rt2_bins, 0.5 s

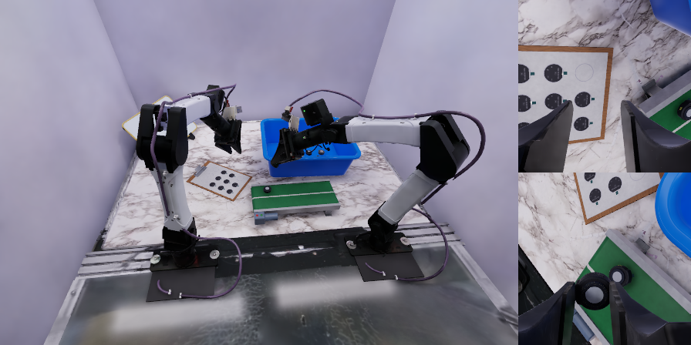R 250 -2 172, 32 77 -55, 57 -62 -54, 29. L 361 142 140, 31 -48 -82, -42 -84 33, 39. Camera -386 112 710, 73 -6 -68, -8 -100 0

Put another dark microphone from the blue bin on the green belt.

0 118 129 108 71 105 157 213 140 145 105 171 165 180 143
